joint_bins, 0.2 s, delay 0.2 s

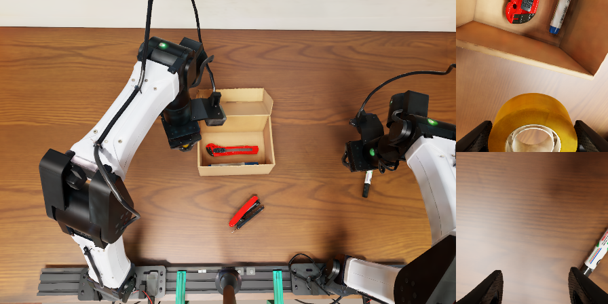R joints -16 86 61 -58 -6 -22, 276 -310 111, 14 6 -99, 14 -99 -4, 43. L joints -23 115 104 -88 5 49, 320 107 149, -16 -1 -99, -94 -31 15, 55. Camera 64 27 788, 33 -4 -94, -2 -100 3

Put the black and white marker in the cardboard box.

118 132 127 133 129 133 119 120 137 142 123 128 129 38
